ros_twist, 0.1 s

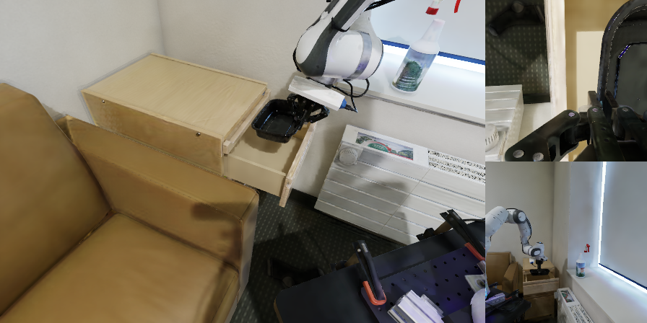R 620 21 14, 10 12 -99, 69 70 16, 10. Camera 59 421 483, 67 -26 -70, -32 -95 5

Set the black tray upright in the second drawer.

twist: {linear: {x: 0.009, y: 0.008, z: -0.134}, angular: {x: -0.05, y: 0.07, z: -0.01}}
gripper: {position: 0.000}
